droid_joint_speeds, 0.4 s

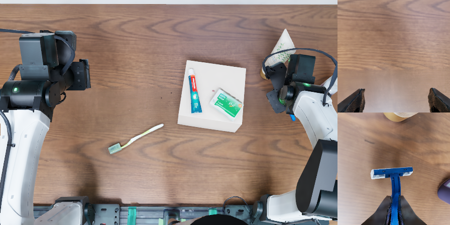R joints -9 94 56 -27 10 -37, 358 -343 81, 37 -24 -90, 35 -86 37, 8. L joints 0 75 72 -46 2 1, 357 251 253, 64 -1 -77, 0 -100 1, 61. Camera 19 13 895, 33 0 -94, 1 -100 0

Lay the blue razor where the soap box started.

[0.00, 0.28, -0.12, 0.40, -0.01, 0.00, 0.97, 0.00, 0.00, 0.00, 0.00, 0.00, 0.00, 0.37]
